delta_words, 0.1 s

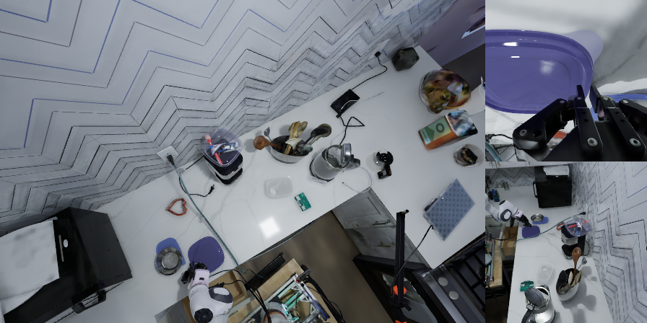R -254 1329 -135, -31 84 44, -84 -3 -54, 15. Camera 1348, 0 95 30, 100 0 0

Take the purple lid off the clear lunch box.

R right 3 up 1 near 1 tipaway 0 close 15
